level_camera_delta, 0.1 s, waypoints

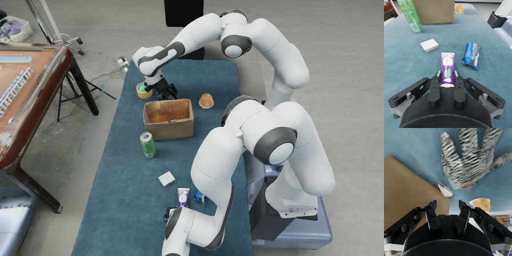R -97 1024 953, 54 76 -36, 48 7 87, 62. L -42 1072 384, 4 68 73, 100 -2 -3, 33. Camera 1101, 0 79 61, 100 0 0

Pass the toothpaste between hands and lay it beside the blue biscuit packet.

R493498505505499502501 L492504504502500502467
